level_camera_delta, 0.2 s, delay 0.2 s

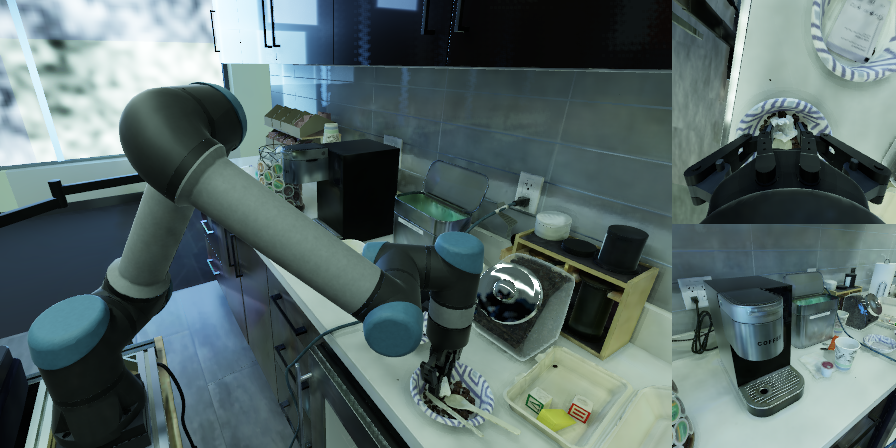R 201 561 517, 0 100 0, 69 0 73, 35. Camera 599, 0 41 91, 100 0 0

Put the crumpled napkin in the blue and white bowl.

R501478501500500500499
